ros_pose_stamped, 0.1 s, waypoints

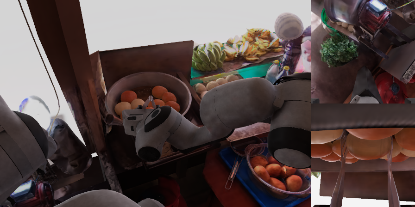R 525 151 252, 96 -17 -22, 17 98 0, 58. L 154 512 408, 0 -1 -100, 75 -66 0, 78. Camera -242 279 983, 72 -15 -67, -20 -98 0
right_pose: {position: {x: 0.5249, y: 0.1508, z: 0.2519}, orientation: {x: 0.067, y: 0.779, z: -0.056, w: 0.620}}
right_gripper: {position: 0.0579}
left_pose: {position: {x: 0.1541, y: 0.5120, z: 0.4076}, orientation: {x: 0.911, y: 0.413, z: -0.001, w: 0.003}}
left_gripper: {position: 0.0780}

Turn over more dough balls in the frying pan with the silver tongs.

right_pose: {position: {x: 0.5216, y: 0.1470, z: 0.2543}, orientation: {x: 0.069, y: 0.780, z: -0.054, w: 0.620}}
right_gripper: {position: 0.0573}
left_pose: {position: {x: 0.1541, y: 0.5121, z: 0.4076}, orientation: {x: 0.910, y: 0.414, z: -0.001, w: 0.002}}
